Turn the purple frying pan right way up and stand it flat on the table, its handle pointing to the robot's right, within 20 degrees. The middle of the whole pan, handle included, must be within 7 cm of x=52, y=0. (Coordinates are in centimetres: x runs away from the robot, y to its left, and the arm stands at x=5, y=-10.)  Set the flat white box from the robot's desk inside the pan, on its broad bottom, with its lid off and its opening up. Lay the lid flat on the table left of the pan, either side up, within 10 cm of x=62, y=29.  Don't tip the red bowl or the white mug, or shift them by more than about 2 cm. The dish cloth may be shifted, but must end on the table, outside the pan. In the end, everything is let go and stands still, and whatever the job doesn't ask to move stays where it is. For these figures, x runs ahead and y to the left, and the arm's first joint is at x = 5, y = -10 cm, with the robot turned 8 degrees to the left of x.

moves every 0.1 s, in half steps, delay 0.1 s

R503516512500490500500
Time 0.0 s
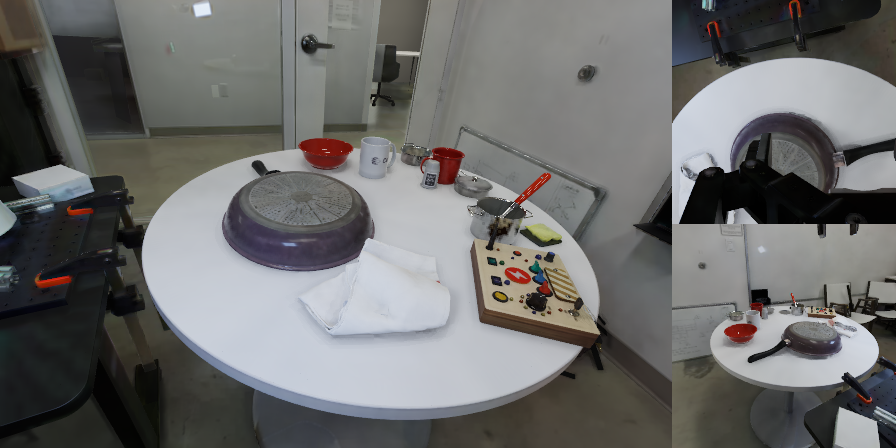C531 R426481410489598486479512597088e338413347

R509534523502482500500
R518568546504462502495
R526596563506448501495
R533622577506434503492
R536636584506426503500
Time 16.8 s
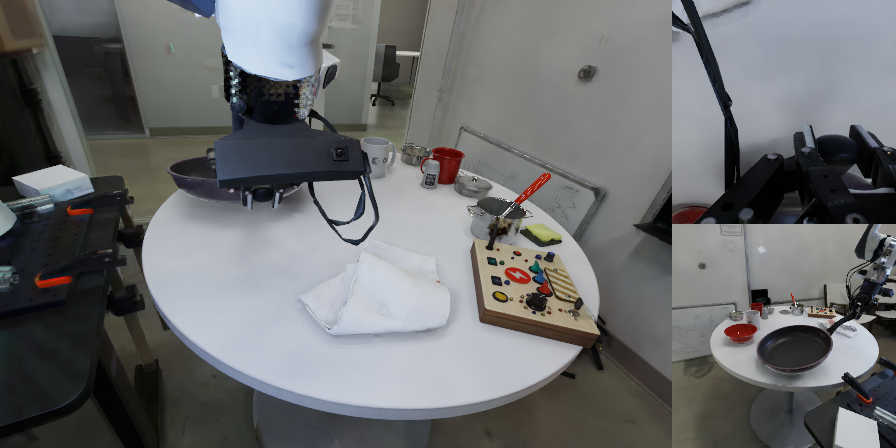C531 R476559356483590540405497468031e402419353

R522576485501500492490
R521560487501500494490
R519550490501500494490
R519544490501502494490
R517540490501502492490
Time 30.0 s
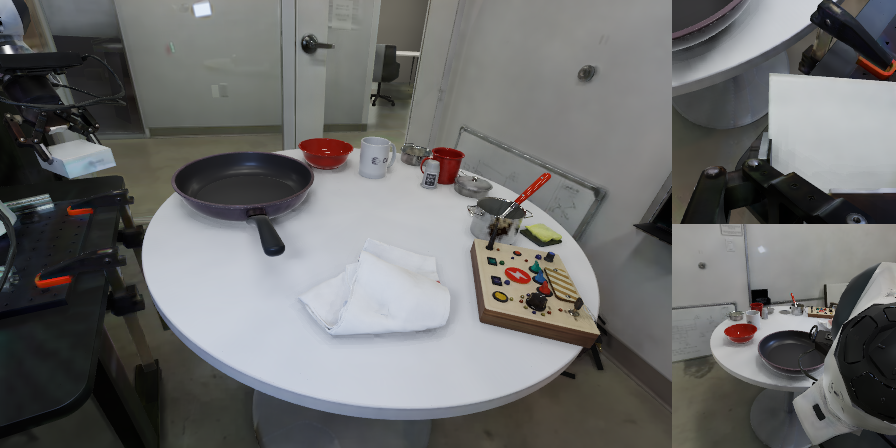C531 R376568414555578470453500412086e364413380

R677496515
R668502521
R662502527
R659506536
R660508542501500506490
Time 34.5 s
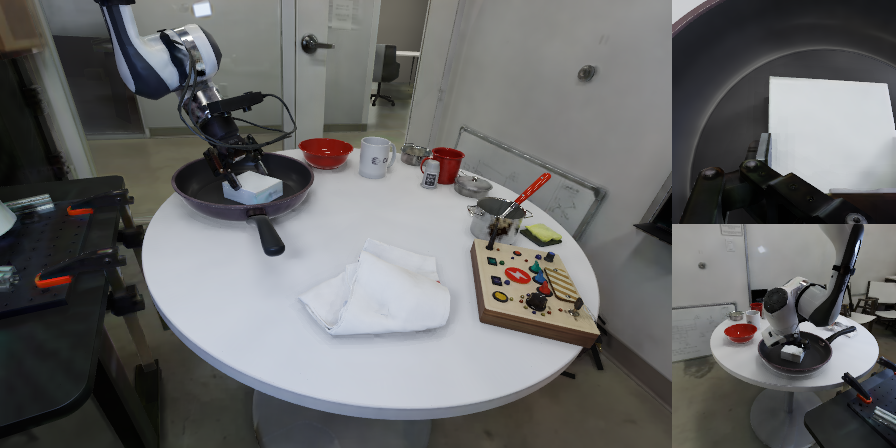C531 R458584427554579471453501412088e404431391

R498498496
R500502496
R500504498
R502504498
R502504498
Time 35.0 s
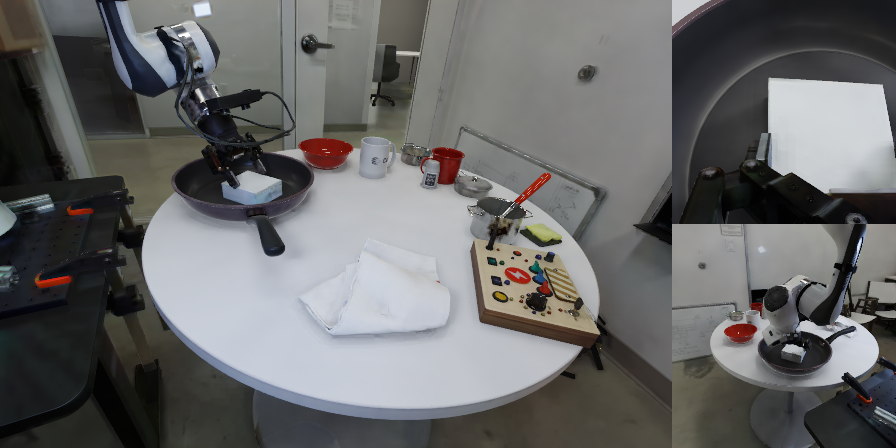C531 R457583427554579471453500412088e404430390

R502504498
R502504498
R502504498
R502504498
R502504500
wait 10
R502498502
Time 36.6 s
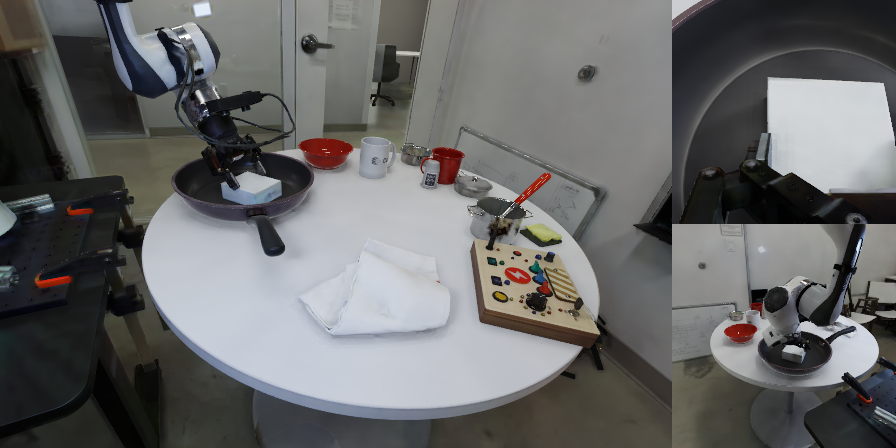C531 R457584426554579471453500412088e404430391

R502498502
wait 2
R500498500500500500482
R500498500500500500482
R500498500500500500485
R500498500500500500486
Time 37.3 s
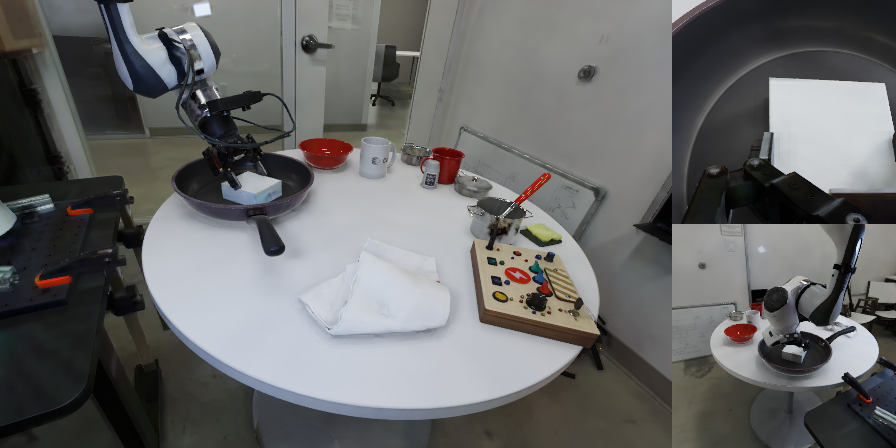C531 R458583426554579471453500412084e404430390

R500498500500500500486
R500498500500500500486
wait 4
R500484500
R500470500
R500442514
R499420526
R497424573500508500490
R495440611500514498490
R493466648500518498490
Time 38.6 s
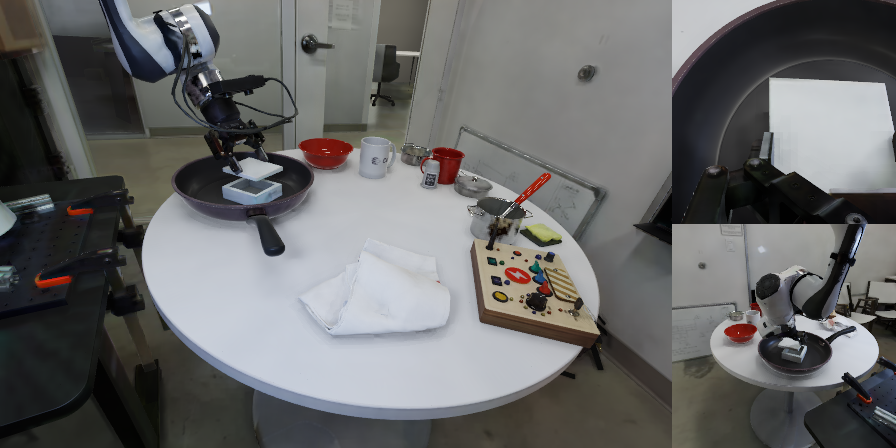C531 R458575433553579469450500413084e401428389

R492490668498520498490
R493512678498520500490
R497526680496522502490
R500534675496522502490
R504536671496522502490
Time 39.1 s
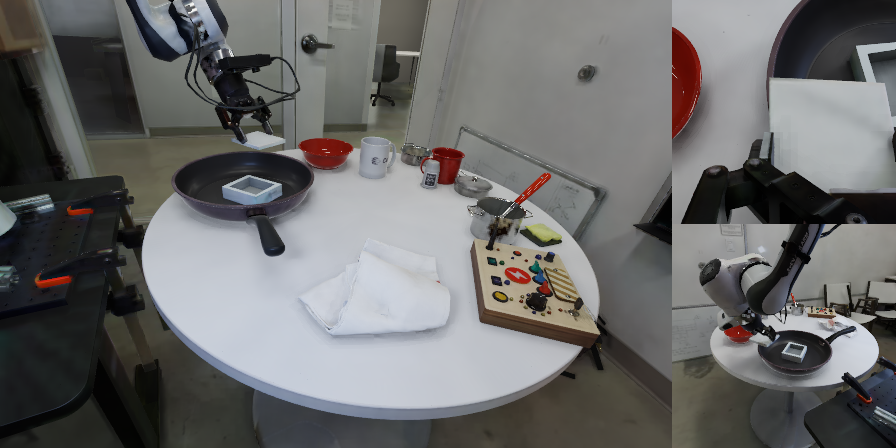C531 R456568462549579464440501420084e400435400

R505556642498518500490
R505574614498514500490
R507594574496510500490
R509604543496506498490
R509592523
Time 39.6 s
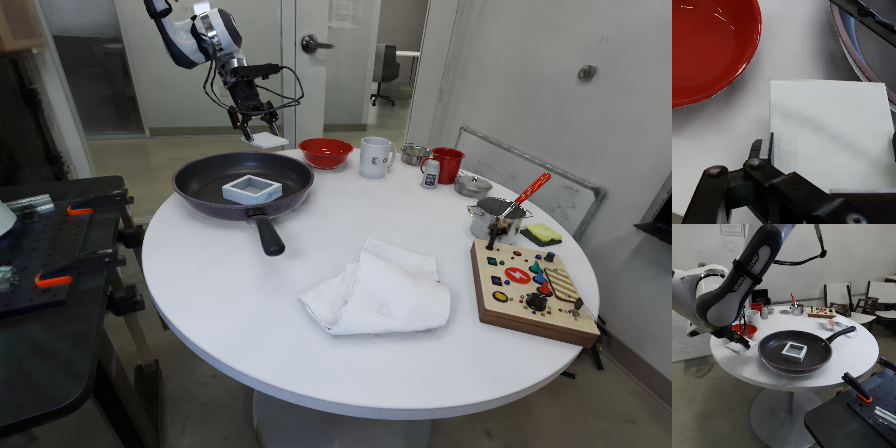C531 R455577483544580459433500426084e403454415

R508574515e507570529
R506550515e504552520
R506534517501500494490
R506526515501500494490
R506524513501502494490
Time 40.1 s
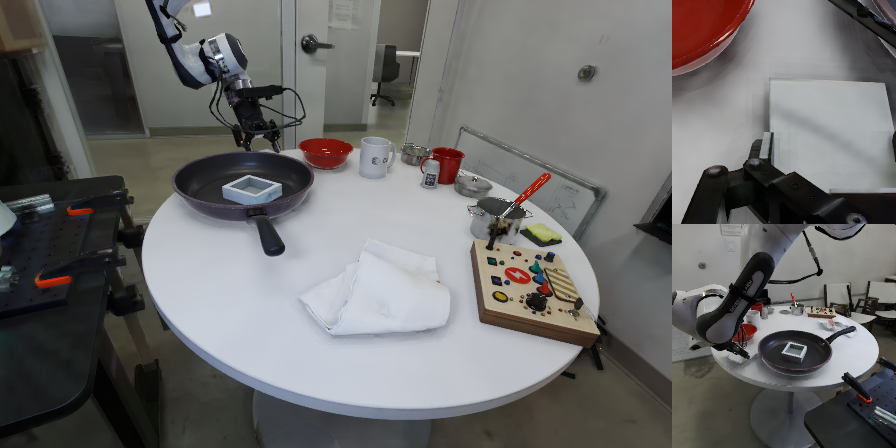C531 R456589484543580457432497427084e405464419

R505520511501500494490
R503516512501500494490
R503512510501500494490
R503508510501500492490
R503506510501500492514
